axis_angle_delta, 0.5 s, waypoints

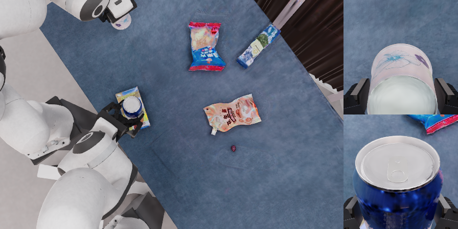R 270 107 120, 75 26 -61, 33 -94 0, 61. L 420 405 140, 0 0 -100, -100 0 0, 60. Camera 307 -93 1214, 5 10 -99, 81 -58 -1

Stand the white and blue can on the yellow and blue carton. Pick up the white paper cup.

right position: -0.6 1.8 -1.7; rotation: 0.30 -0.69 0.66 9.8
left position: 0.0 0.0 0.0; rotation: 0.18 0.98 -0.05 0.1; gripper: 6.0
